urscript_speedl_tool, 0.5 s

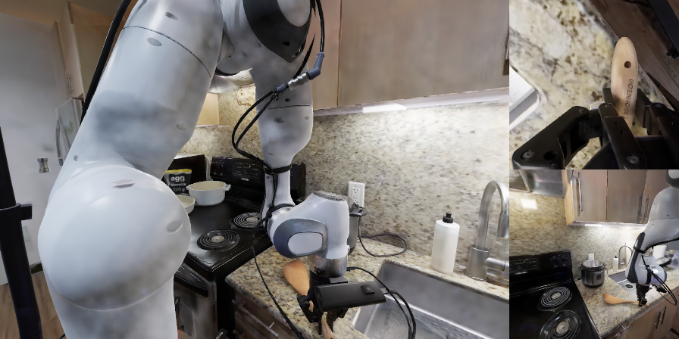R 160 479 438, 1 100 0, -99 1 -14, 22. Camera 496, 0 17 99, 100 3 0

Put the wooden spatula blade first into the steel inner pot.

speedl(in_tool([-0.042, -0.069, -0.185, 0.26, -0.02, -0.16]), a=5)
rq_move(254)
